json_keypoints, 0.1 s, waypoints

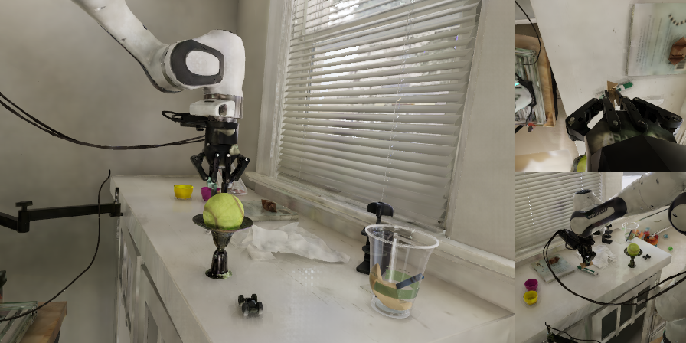R 461 173 78, 3 -1 -100, 99 13 2, 20. Camera 317 -591 241, 29 95 -13, 96 -28 9
{"arm": {"points": [458.1, 174.1, 197.7, 441.2, 170.2, 77.3, 481.2, 175.3, 78.2]}}

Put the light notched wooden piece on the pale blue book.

{"arm": {"points": [496.2, 222.2, 205.5, 488.1, 215.6, 85.5, 504.6, 227.0, 85.5]}}
